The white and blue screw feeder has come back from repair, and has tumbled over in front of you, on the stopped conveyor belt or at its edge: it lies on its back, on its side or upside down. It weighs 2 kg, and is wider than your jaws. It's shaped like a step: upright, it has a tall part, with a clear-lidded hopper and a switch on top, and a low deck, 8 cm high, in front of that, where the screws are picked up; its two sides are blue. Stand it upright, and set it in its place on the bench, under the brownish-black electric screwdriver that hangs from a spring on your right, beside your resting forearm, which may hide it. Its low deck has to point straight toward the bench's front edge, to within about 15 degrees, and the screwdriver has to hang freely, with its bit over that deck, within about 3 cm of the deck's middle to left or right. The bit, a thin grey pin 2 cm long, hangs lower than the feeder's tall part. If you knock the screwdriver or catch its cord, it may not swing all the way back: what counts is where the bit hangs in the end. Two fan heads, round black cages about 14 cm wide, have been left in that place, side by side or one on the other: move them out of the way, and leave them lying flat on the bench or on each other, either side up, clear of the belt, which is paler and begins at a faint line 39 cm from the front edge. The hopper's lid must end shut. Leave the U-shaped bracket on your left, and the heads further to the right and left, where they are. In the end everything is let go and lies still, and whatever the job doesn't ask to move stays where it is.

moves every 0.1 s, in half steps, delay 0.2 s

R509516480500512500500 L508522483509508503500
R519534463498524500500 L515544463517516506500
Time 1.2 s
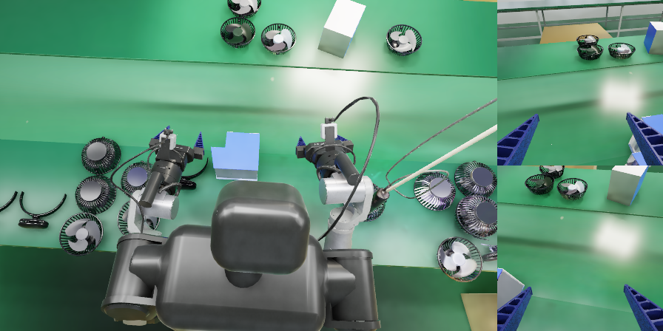C570 R557762371490555583599501511104e560761264 L451766379521526594598500478103e426759248

R511532464498518500500e506500445 L510558462511512506500
R510530462500520502500e515496439 L506546471507520503500
R519540451498526500500 L506538475509532503500
R507530463496516501500 L497532482505520505500
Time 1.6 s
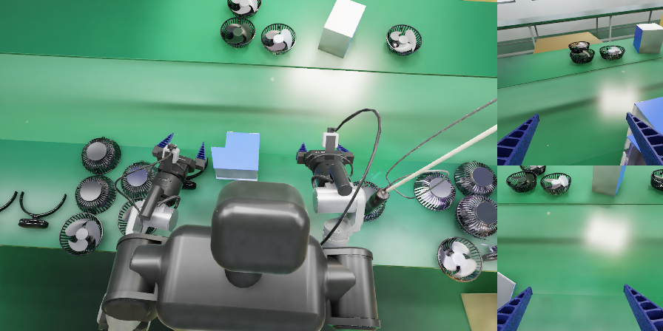C570 R561768364505555583600501493104e558762254 L454772373533515593594505466103e415753245

R507526463498516502500e503492455 L504528485501522504500
R515532451499526504500e501488441 L510522484502532502500
R507530463496516501500 L500522490503522504500
R503526463496518503500 L504522489501522506500
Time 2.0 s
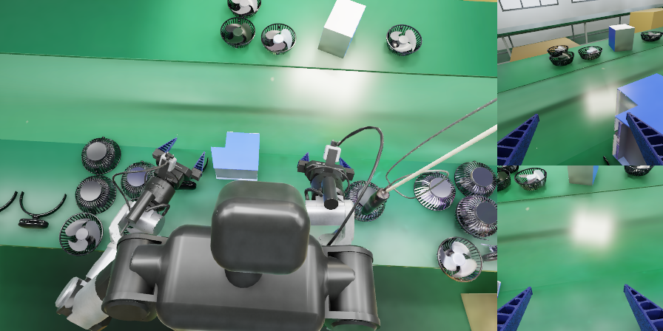C570 R565776355518557580597503476104e556760243 L455778370551513585585509448103e395742253

R512532448497528505500e485488456 L508522487499532506500
R504526461497518505500e516490469 L501516494499522506500
R504524461496518501500 L503516495497522507500
R510532446494530503500 L511518490497532507500
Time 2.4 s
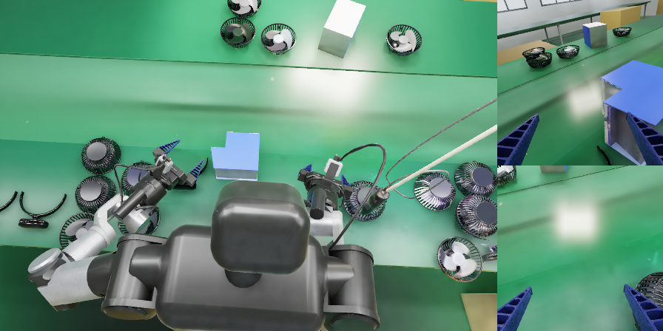C570 R566781347528559575593504463104e553758235 L455782368563515576575512435103e384730267

R500528460495520505500e504494485 L502512498499522508500
R504526461494520503500e519498493 L503514495495522509500
R511532452494528501500 L511516490494532511500
R501528465494518503500 L504510499499520508500
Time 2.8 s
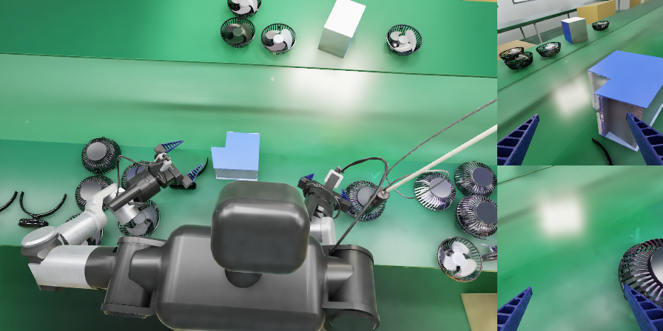C570 R569786338541562567584504445104e551757231 L457785365576520562561512421103e381723279

R505528465494520501500e508500499 L506510499497520509500
R515536451496532499500e508500501 L511516492492532511500
R504524471496518499500e510502502 L503506504497520509500e508484537
R510530470497518496500 L504508501496518511500
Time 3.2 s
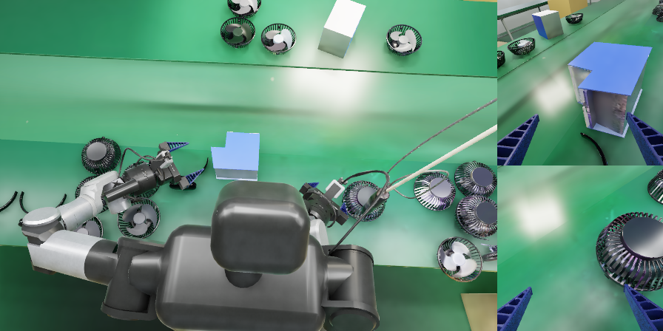C570 R572792329553564556571503429104e550756229 L459787364585528544542512410103e382718289

R523540462503528491500 L511514492490530514500
R510534470497518494500e517502506 L505504503497520509500
R515534480500514490500e535508515 L507508505495518509500
R526536486510518484500 L513514494490524512500
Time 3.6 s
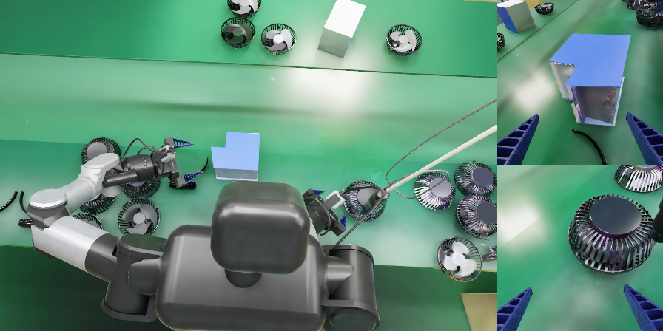C570 R574799322563563546559500419104e549756229 L460789364588536530528512405103e385714299

R520536483504514487500 L511504504496518511500
R517530489504510487500e527508520 L508508501496518511500
R519526495506508487500e542510526 L512510498494520511500
R518520499506504487500 L511506504495516509500
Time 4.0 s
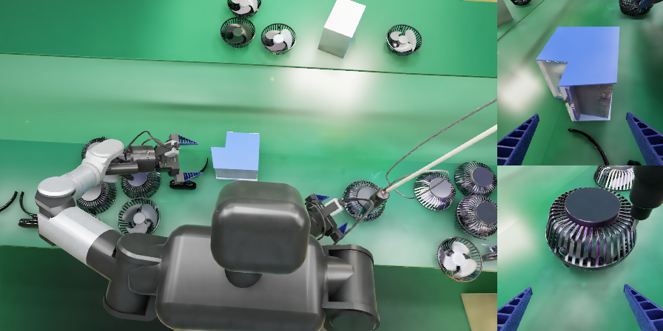C570 R579805319574553542549501413104e553757231 L462792363588544514512507401103e389713306

R512514498505504491500 L507506503495512507500
R504508499e521504517 L506510501495510507500
Re527504518 L510510500497510507500
R499500504 L510510500497508505500
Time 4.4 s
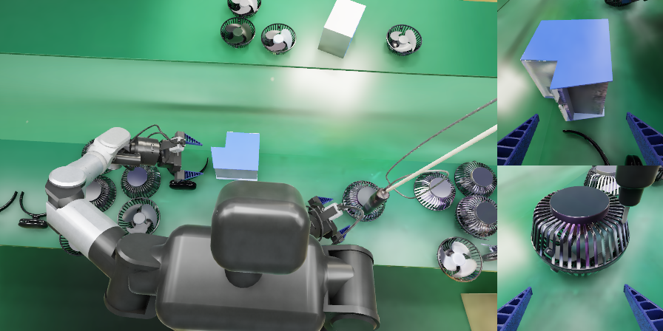C570 R582808318578547541546500411104e558758235 L464793363587550503502503400103e394713311

L508508501497506505500
L506510499499506504500
L508508499499508504500
L506510499497508505500
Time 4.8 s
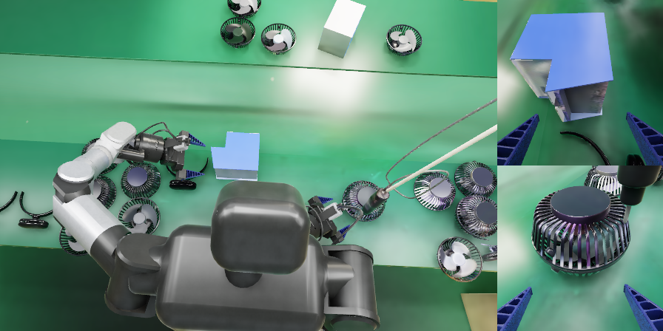C570 R582808318578547541546500411104e561758237 L466795363585553498497501400103e397714315

Re513500508 L505504503
Re513500508
hold
hold
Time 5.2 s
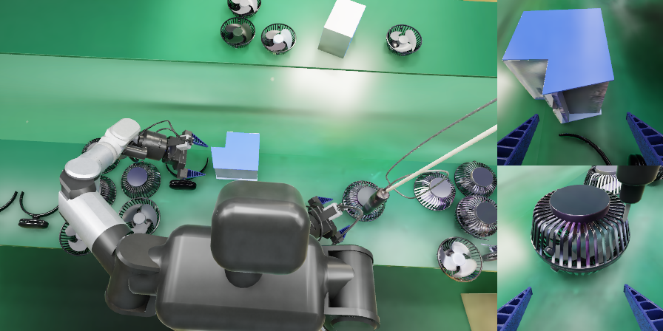C570 R582808319578547541546500411104e561758237 L466796363584554495493500400103e400714317

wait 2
R517508508503502491500 L516512498
R533518515508504485500 L534524497
R539518518506504485500 L540528496
R537516521504502487500 L536530495
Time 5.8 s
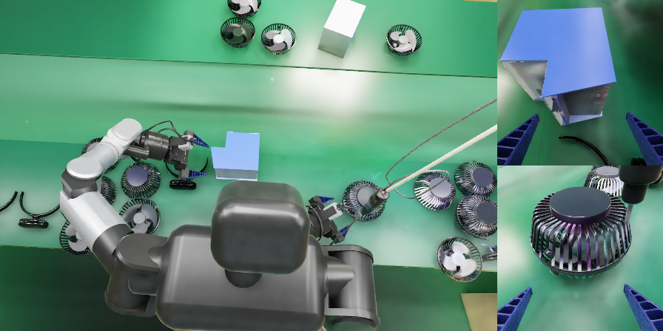C570 R585810320581541541545501411104e562759240 L470798363584554494493500400103e401716317

R531506520504502489500 L532528495
R525500517503504491500 L532526495
R522498523503506495500 L524522498
R522498527503508495500e508506541 L520518497
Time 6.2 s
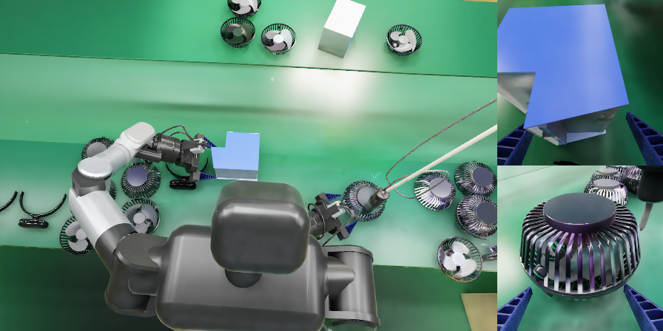C570 R592812323585534540543499410104e563760245 L478804362584554494493500400103e405719319

R529498534503510493500e508506551 L508512499
R533498542503510493500 L502506498
R536498539505512493500 L496504501500500502460
R538498537503510493500 L498502498500500500460
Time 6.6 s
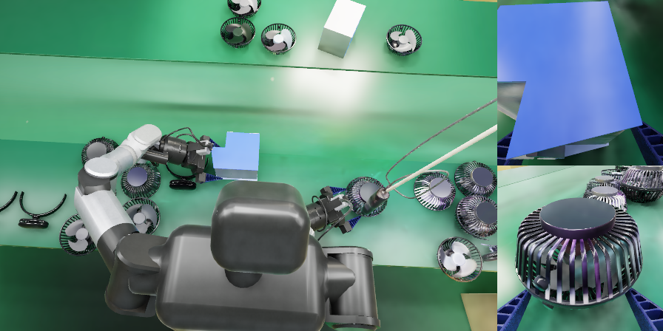C570 R597812330589530535537499407104e563761253 L481806362584554494493500400103e407721319

R540498536501510494500 L498500500500498500460
R540498535503512495500 L500500498500500500460
R541498532501512496500 L500500498500500500460
R543498530502510498500e514490554 L500500500500500500460
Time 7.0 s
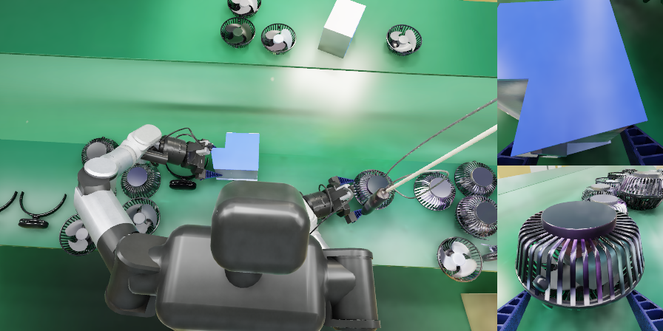C570 R605812337592526528529500404104e563761264 L480806362584555494493500400078e407721319

R544498526502510498500e518488550
R544494524501510496500
R528496514502506498495
R526498510500506498500
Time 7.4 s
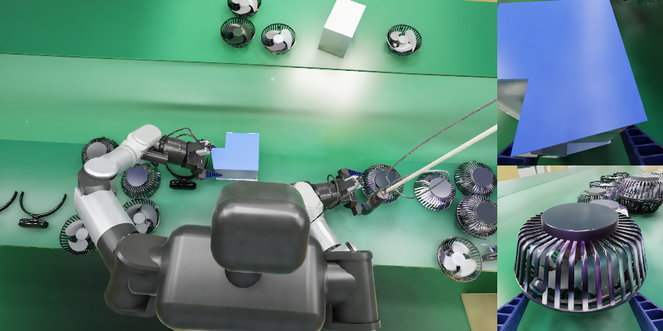C570 R614812342595524522522500402104e564760273 L480806362584555494493500400078e407721319

R526500508500506498500
R524498509
R521498505500504500500
R514496502
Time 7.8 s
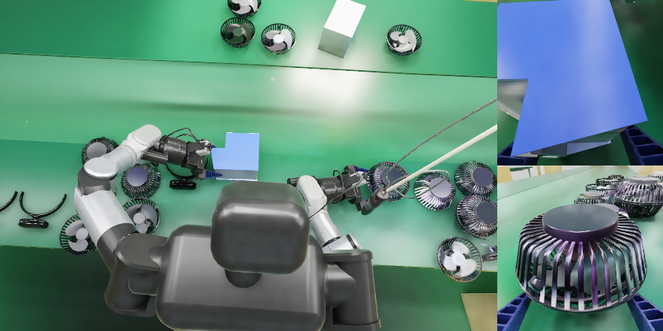C570 R618812344595523519520500402100e564758278 L480806362584555494493500400078e407721319

R512496502
R512498502502504500500e513492516
R515498504e513490520
R513496504
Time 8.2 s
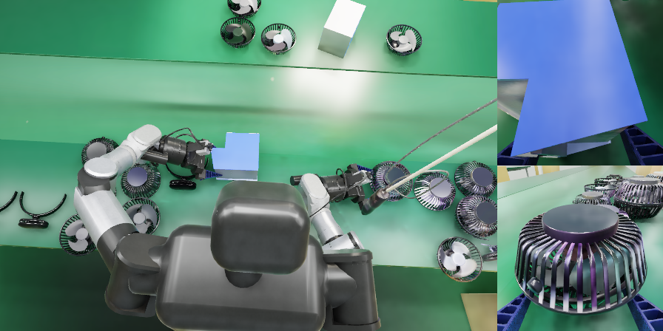C570 R620813344596524516517500401100e565758279 L480806362584555494493500400078e407721319

R513496504500502498500
R511498504
R507498503
hold
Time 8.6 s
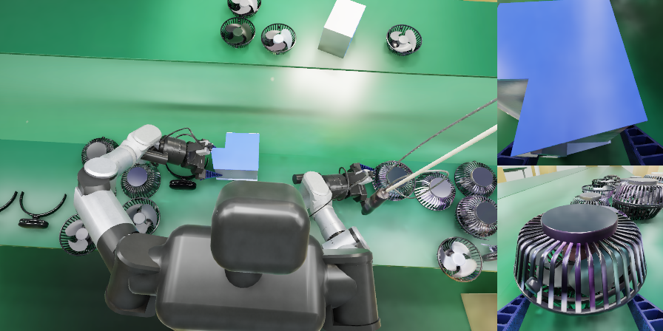C570 R623812345596523515516500401100e567757281 L480806362584555494493500400078e407721319

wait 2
R504498501 L506488499
R506498501 L514476498
R508498501 L528454498
R510498502 L544436499
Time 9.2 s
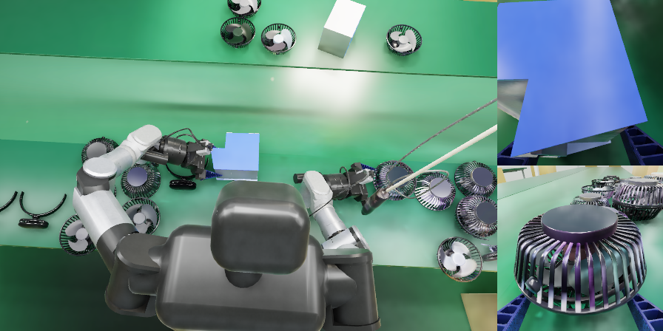C570 R623812345596523515516500401100e567756282 L480805361583556495494500400078e406719319

R510498502 L557428502502502500490
R510498502 L563430501501502504490
R506498501 L545448501
L543454506503502508490
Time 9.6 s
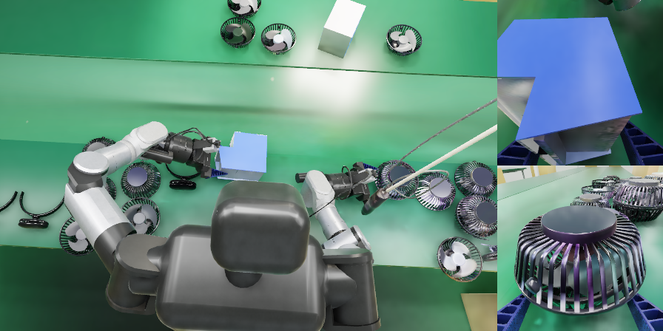C570 R625812345596523515516500401100e568756282 L488796361580559495494499400078e405710322

L548456511503500520490
L555454518506502523490
L552458523506502523490
L545468532506502525490
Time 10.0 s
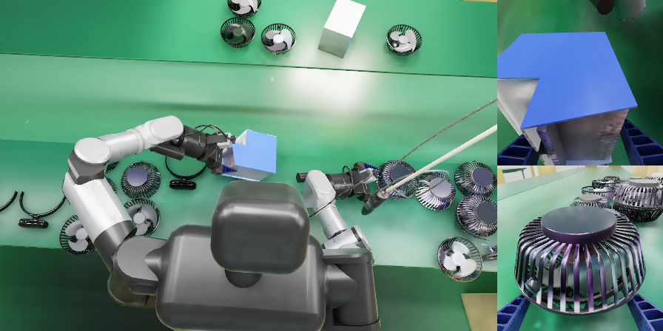C570 R625812345596523515516500401100e568756282 L496790361572569494494498400078e411699327

L540474540506502525490
Re507496507 L542480550508500525490e576474521
Re509496507 L541484555508498525490e575490517
L528486538504498512490
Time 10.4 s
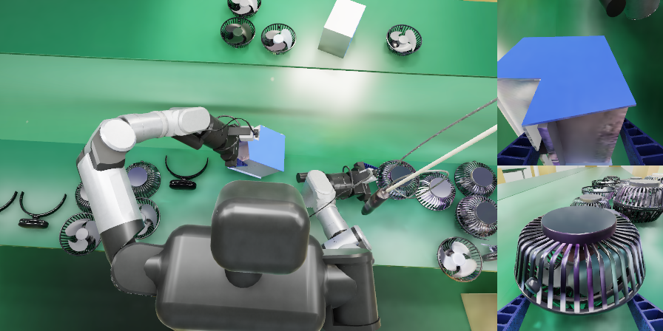C570 R626812345596523515515500401100e568756282 L504787366556583494492498400078e426689333

L525486533503500510490
L525488535504498512490
L528488536505498509490e541514504
L514490528505498505490e516518502
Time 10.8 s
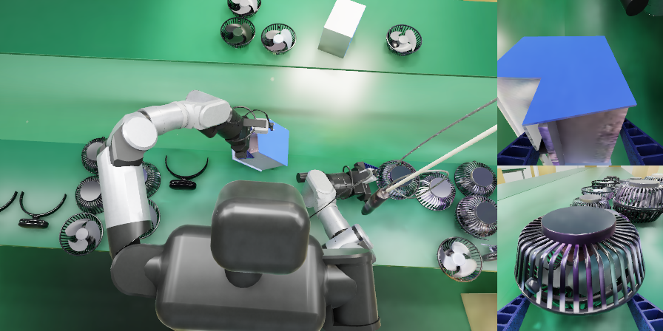C570 R626812345596523515516500401100e569756282 L509785372547588495492498400078e436689335

L516490526
L516490524502498502490
L516492524
L513492520502498502490
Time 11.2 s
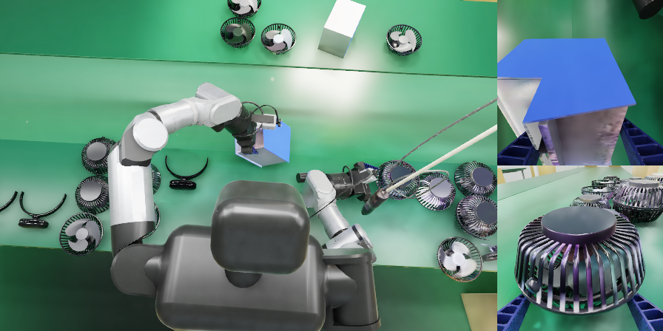C570 R626812345596523515516500401100e569756283 L512785375543590496493499400078e442691335

L511492519
L510492515e504516499
L510492515e502518500
L513492516
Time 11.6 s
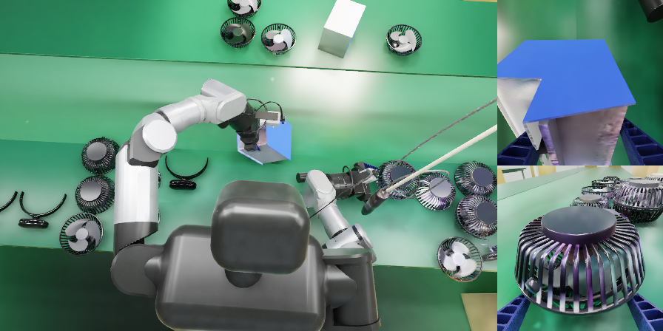C570 R626812345596523515516500401100e569756283 L513785377541591496493499400078e446693335

L511492517
L508494513
L505494509
L505494507
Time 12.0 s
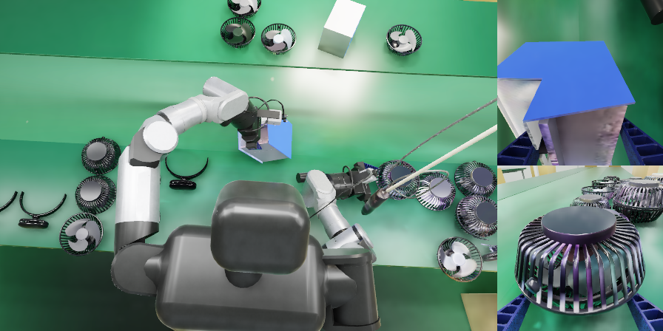C570 R626812345596523515516500401100e569756283 L514785378542591496493499400078e447695335

L505494507
L505494507
L505494507
L503494506
L503494506
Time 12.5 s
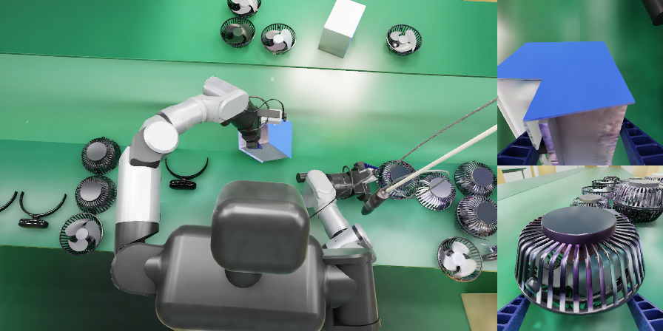C570 R626812345596523515516500401100e569756283 L514785379542591496493499400078e447695335

L503494504
L503494504
L503496504
L502496502
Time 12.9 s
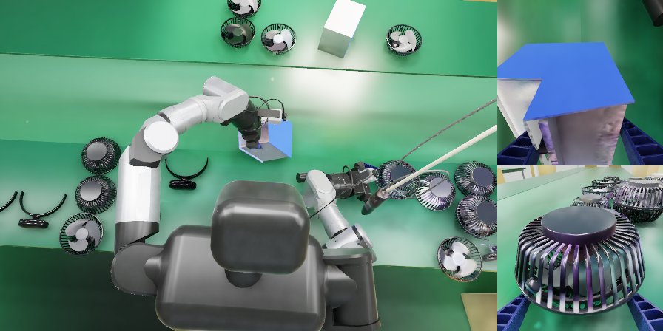C570 R626812345596523515516500401100e569756283 L515785379542591496493499400078e447696335

L502496502
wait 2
L498490500
L494482501
L484478502
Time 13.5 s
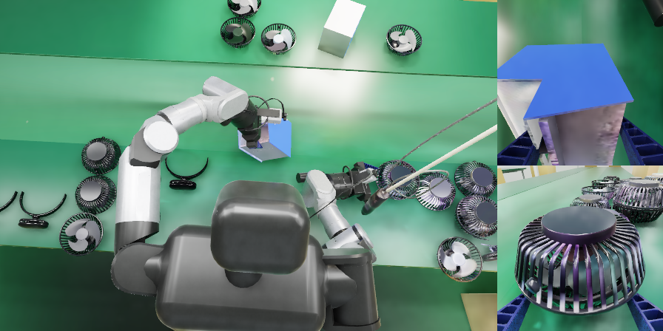C570 R626812345596523515516500401100e569756283 L514784379542591496493499400078e446695335

L480478503
L470486502502500512490
L462496500504502524490
L455502499504502530490
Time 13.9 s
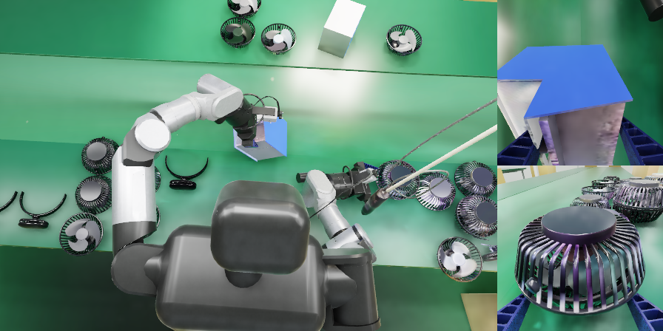C570 R626812345596523515516500401100e569756283 L509781379539592497494499400078e444692335

L457506498503502532490
L463512497503502532490e530506498
L466518503504500530490e528516498
L500500500500500500490
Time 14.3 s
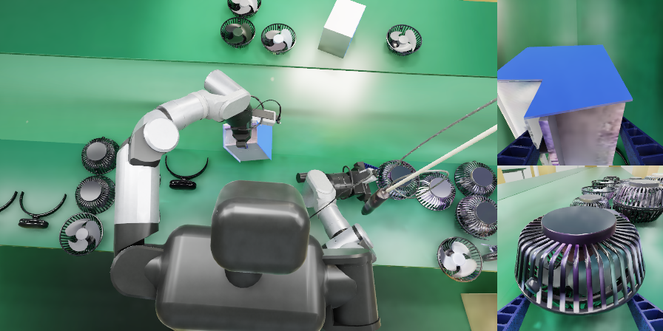C570 R626812345596523515516500401100e569756283 L502783377522597496493498400078e448689335

L500500500500500500490
L518486499499500494490
L523480505
L509488505
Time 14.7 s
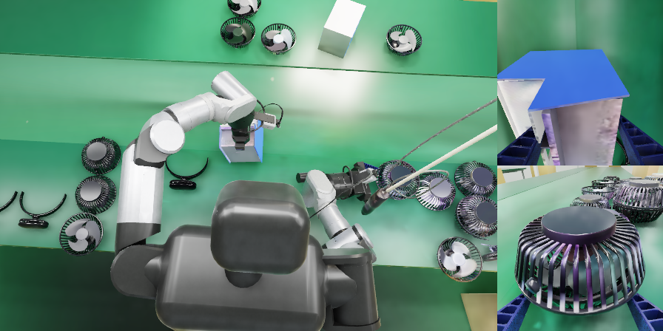C570 R626812345596523515516500401100e569756283 L501784377515599498493499400078e451690335

L501494504
L497498505
L497498505
L501502506
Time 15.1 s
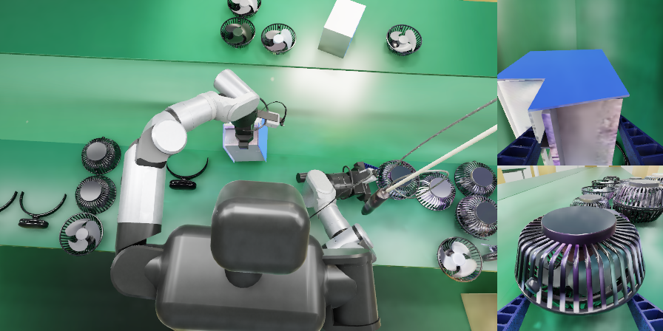C570 R626812345596523515516500401100e569756283 L502783378514599498493499400078e453690335

L505508507
L509512509
L511514506
L517514504
L520514501
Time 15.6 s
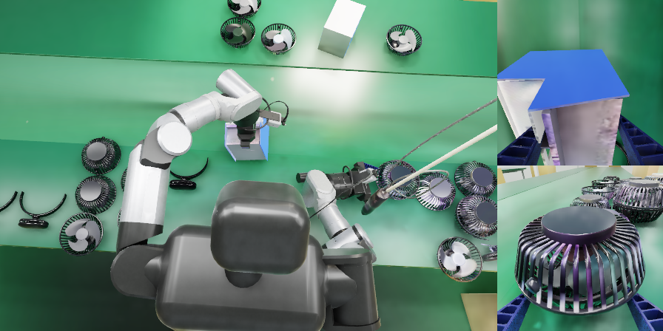C570 R626812345596523515516500401100e569756283 L504784379514599498493499400078e456693334

L520512499501500504490
L518512497
L512512496e517522493
L508512497e515522494
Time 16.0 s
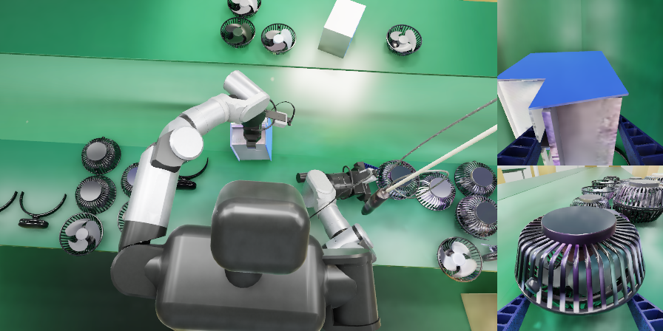C570 R626812345596523515516500401100e569756283 L509786379513599499493500400078e461696333

L510514499
L510514497499500504490
L504512497
L502512498
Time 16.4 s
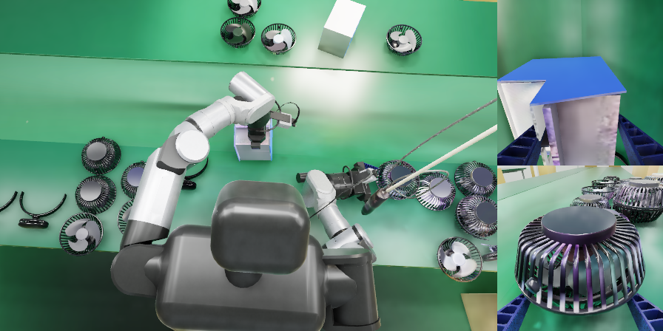C570 R626812345596523515516500401100e569756283 L512787379512599499493500400078e465699332

L501514496
L497514496500500502526
L493512497500500502526
L491510495498500502520
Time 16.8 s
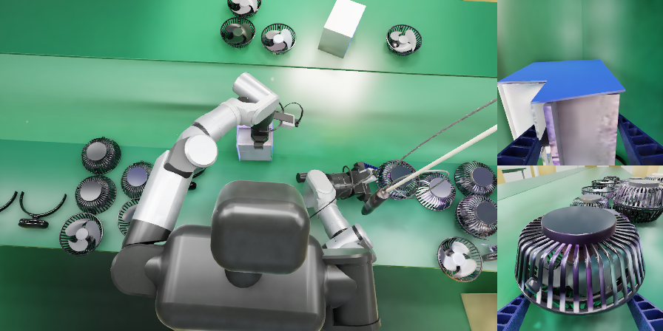C570 R626812345596523515516500401100e569756283 L514787379513599499493500400082e469700330

L493512491
L491514491
L490514489
L493512491
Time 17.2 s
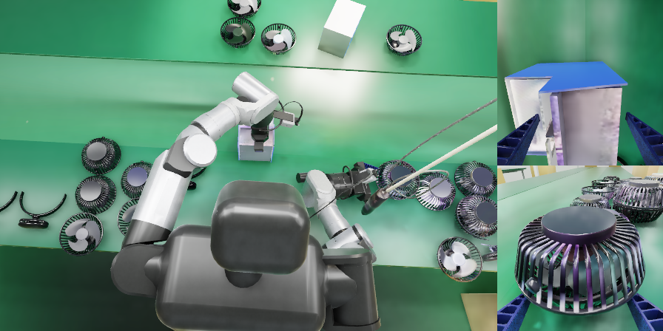C570 R626812345596523515516500401100e569756283 L514787380513599500494501400102e468700330

L495508497
L496506499
L496502499
hold
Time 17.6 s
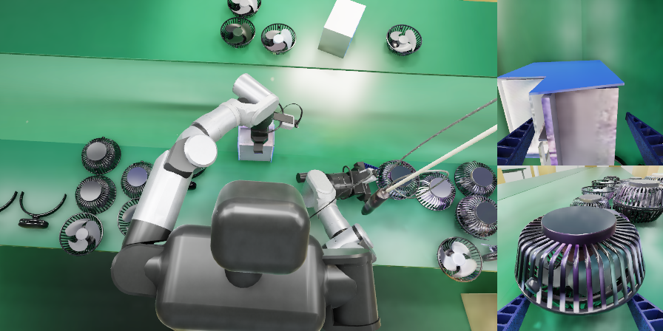C570 R626812345596523515516500401100e569756283 L513789379512599499493500400102e468701330

hold
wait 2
R481500497 L492472501
R461500494 L482444503
R461504494 L484446502
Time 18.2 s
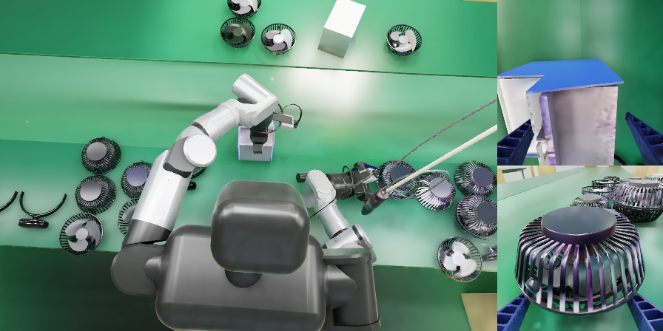C570 R625811345596522515515500401100e569756282 L512787379512599499494499400102e466698331

R456498507501496508500 L485456496
R442490519503494518500 L477454493499502496500
R440490521505494519500 L475456498
R445490526505494519500 L470474490498502488500
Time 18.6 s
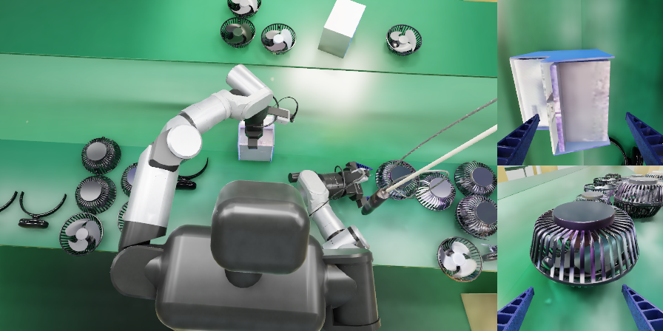C570 R614810347594528518518502402100e567757281 L507776379512599499494500400102e457691334

R444492533503496522500 L462484488497502478500
R441488539504496524500 L452490487496500476500
R461490526502498516500 L474496486498502486500
R463492526502500514500 L474496486498502486500
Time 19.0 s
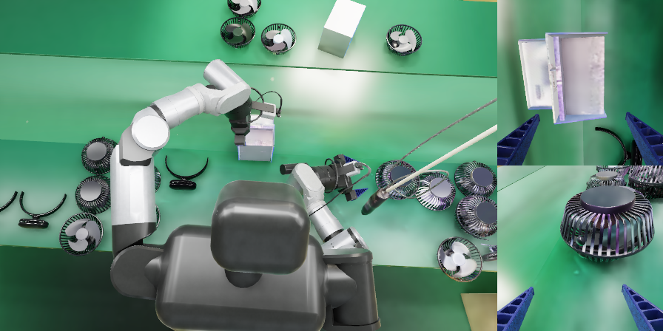C570 R603808354588541523522507403100e565757282 L498772379525597499494500400102e441685335

R450494534501500518500 L461492486497502480500
R440486545503500522500 L446496488497500478500
R464490528502500514500 L472498488498500486500
R464490528500502514500 L472498488498500486500
